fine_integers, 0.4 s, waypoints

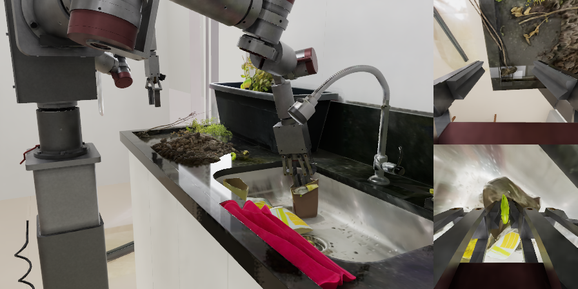R 559 -211 -48, 25 -7 -97, 49 -85 19, 14. L 322 453 120, 3 -3 -100, -3 -100 3, 82. Camera -83 -1011 326, 41 88 -24, 91 -42 0
55902,-21088,-4755,28743,7982,3343,1363,32191,45282,11988,31080,-490,428,8219

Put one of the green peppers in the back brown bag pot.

55826,-21267,-5024,28699,7968,3218,2863,32181,45277,11986,31081,-500,447,8219
